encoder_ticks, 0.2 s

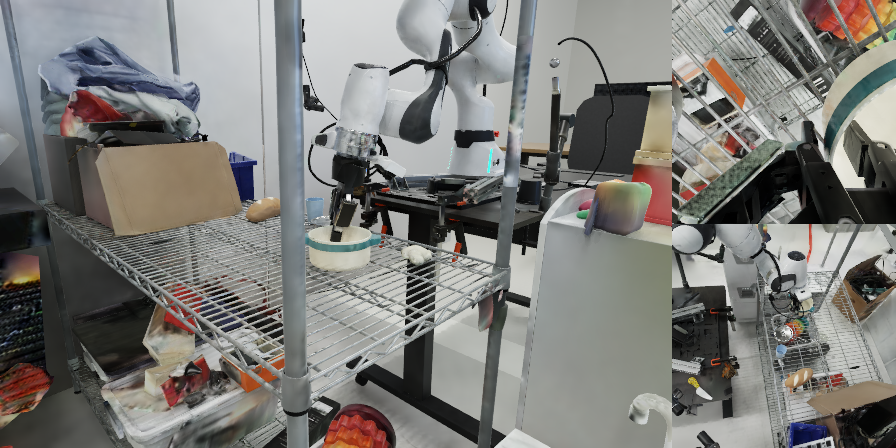R joints 20 51 -8 -95 -5 155 49, 696 137 40, 18 -10 -98, 49 87 0, 22. Camera 1252 810 293, -62 -74 -25, -77 64 0
2278,2628,1951,962,1991,3809,2611,22

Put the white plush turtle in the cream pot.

2263,2575,1971,933,1982,3783,2563,63
